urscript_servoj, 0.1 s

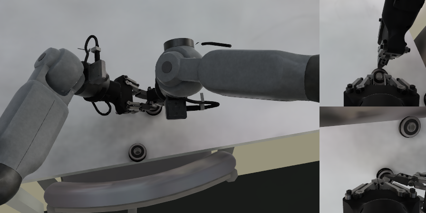R joints 21 65 -90 78 -25 16 -47, 543 -69 28, 20 6 -98, 7 99 8, 1. L joints 10 -74 32 -46 -6 3 62, 548 -43 31, -5 -68 -73, -100 8 -1, 25. Camera 118 17 1083, 37 -7 -93, -18 -98 0
servoj([0.3690, 1.1380, -1.5661, 1.3651, -0.4442, 0.2784, -0.8284]) # right
rq_move(253) # right
servoj([0.1816, -1.2984, 0.5510, -0.7968, -0.0974, 0.0498, 1.0896]) # left
rq_move(184) # left

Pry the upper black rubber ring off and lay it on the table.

servoj([0.3731, 1.1365, -1.5650, 1.3657, -0.4459, 0.2794, -0.8247]) # right
rq_move(255) # right
servoj([0.1866, -1.2953, 0.5601, -0.7919, -0.0889, 0.0592, 1.0881]) # left
